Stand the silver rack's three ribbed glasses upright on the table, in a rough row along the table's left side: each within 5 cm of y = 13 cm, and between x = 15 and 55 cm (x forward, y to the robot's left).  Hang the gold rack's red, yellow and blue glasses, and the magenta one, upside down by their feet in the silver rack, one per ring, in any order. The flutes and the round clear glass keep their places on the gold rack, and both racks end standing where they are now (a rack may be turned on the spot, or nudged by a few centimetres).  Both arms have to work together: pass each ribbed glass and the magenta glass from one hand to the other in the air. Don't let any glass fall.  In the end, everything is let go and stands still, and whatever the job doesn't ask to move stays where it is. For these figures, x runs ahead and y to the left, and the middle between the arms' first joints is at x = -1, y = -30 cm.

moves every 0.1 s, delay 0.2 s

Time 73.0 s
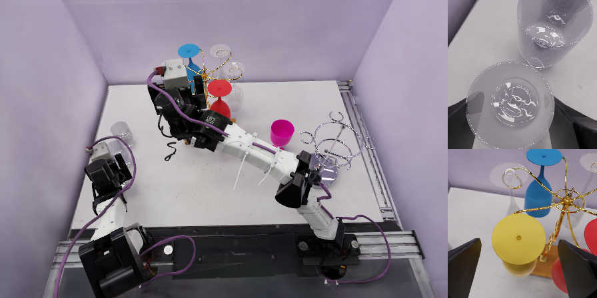C558 R465647398483514598599498517087 L394722370461550577589500545079

R497516515 L498489507504501502500
R499516515498499498500 L498489507504501502500
R500514513 L497489507504501502500
R500510511499499499500 L498489507504501502500
R499509511 L498489507504501501500
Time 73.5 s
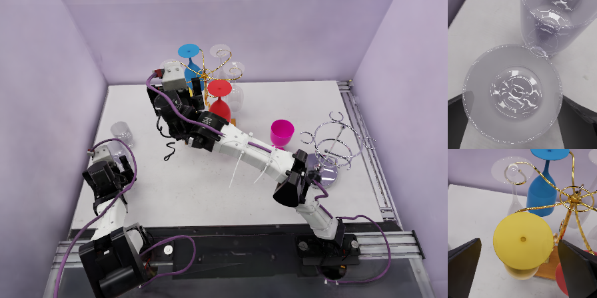C558 R463651400483515597598497518087 L395724368461553575589501546091

R500505510500500500500 L499490507504501501500
R500506512 L498492505503500501500
R500509512 L499493505
R500510512500500500500 L499494504
R500509510 L499496502
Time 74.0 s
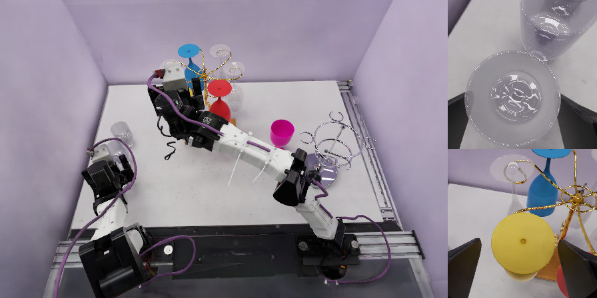C558 R463653402483515597598497518087 L394723369460551576589501546091

R500506508 L500498501
R500502507
R500502507 L501502499
R501502507 L500502499
R501503506
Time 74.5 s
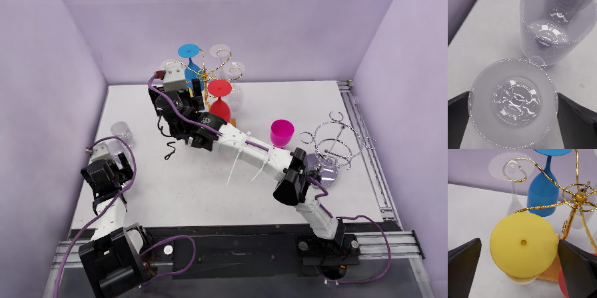C558 R463655403483515597598498517087 L394721370460549577589501546091

R500502504
hold
hold
hold
R500497499
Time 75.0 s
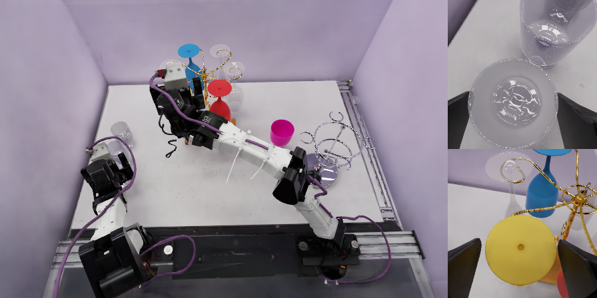C558 R463656405483515597598497518087 L394721370460549577589501546091

R500496499
R500496499
R501496499
R501496500
R501497500
R501497500
R501497500
R501498500
R501498500
R500499499
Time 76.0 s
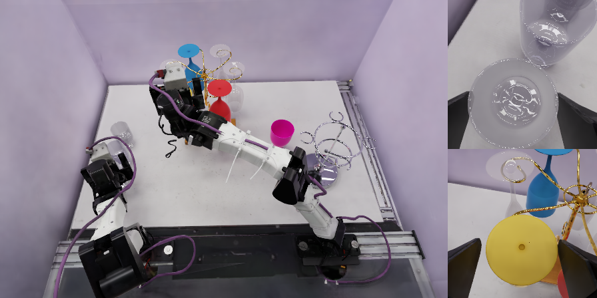C558 R463656405483515597598497518087 L394721370460550577589501546091

hold
R500499499501500500460
R501499500500500500460
R501500500500500500460
R501500500500500500460
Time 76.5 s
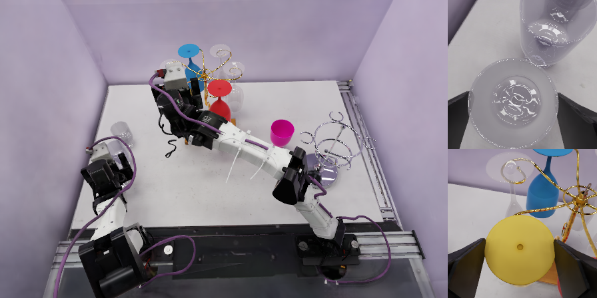C558 R463656405483515597598497518075 L394722370460550577589501546091

R501500500500500500460
R501500500500500500460
R501504500497499498490
R502507499494497497490
R503504500493496497490
R503501501493495497490
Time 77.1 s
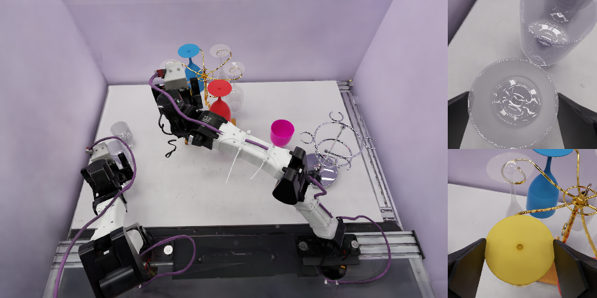C558 R463655405482516597598496519075 L394722370460550577589500546091

R501499503494494498490
R500498505496494498490
R499494504499494499490
R498488503501495500490
R495491499502494499490
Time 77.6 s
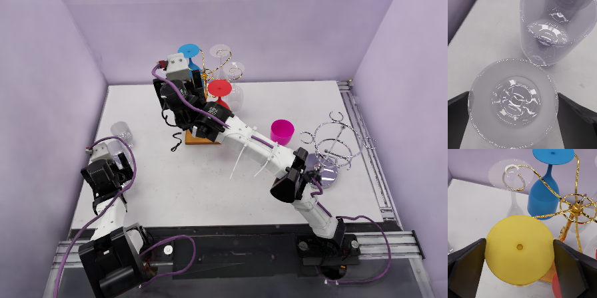C558 R464651405477519595597497524075 L394722370460550577589500546091

R493491496502494499490
R492498498502494498490
R492497500502494499490
R492499503502494499490
R493496504502495500490
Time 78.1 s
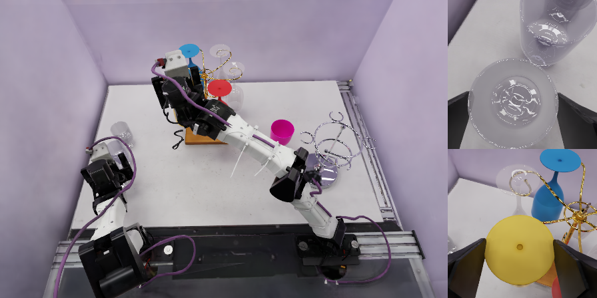C558 R462651406471519594595494530075 L394722370460550577589500546091

R494497505501496500490
R495496506501495500490
R496495507501495500490
R498498507501495499490
R500498508501496500490
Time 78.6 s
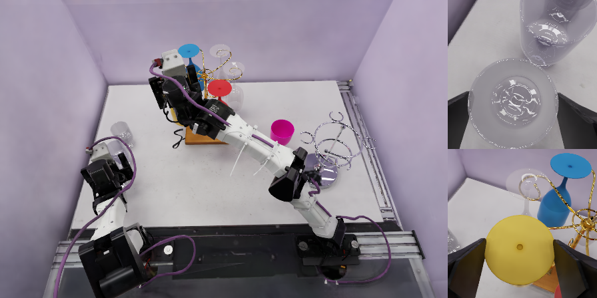C558 R460649406466517593593494535075 L394722370460550577589500546091

R500499506501497500490
R499499505
R500496502
R500493501
R500493501
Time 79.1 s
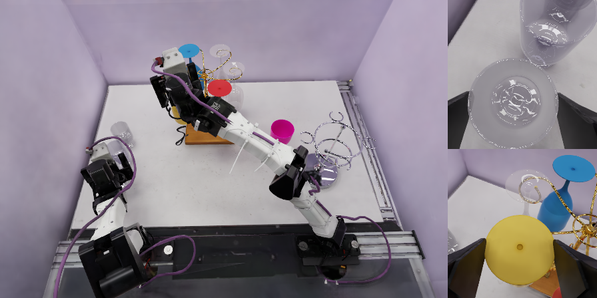C558 R460650408463518591592493538075 L394722370460550577589500546091

R500493501
R501494501
R501494501
R502495500
R502496500
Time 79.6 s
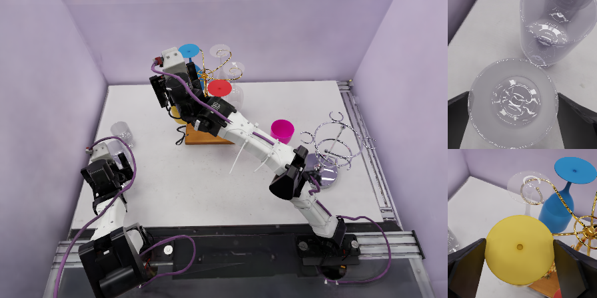C558 R460649408463517591592493539075 L394722370460550577589500546091

R501497499
R501497499
R502497499
R501497499
R501497499
R501497499
R501498499
R501498499
R501498499
R501498499
R501498499
R501498499
R501498499
R501498499
R501498499
R501497502500497500490
R501496504500494500490
R506496507498494500490
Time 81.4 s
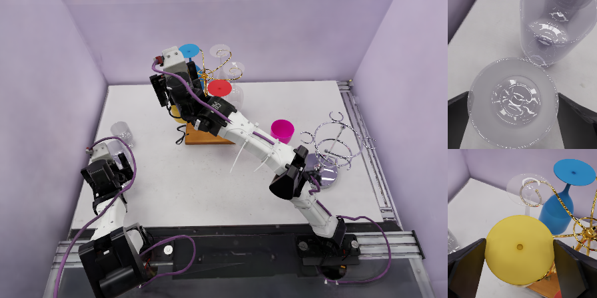C558 R460649409462517591592494539075 L394722370460550577589500546091

R510498509497494499490
R513499508495496501490
R515497506494497504490
R515496505493499506490
R515494506494501508490
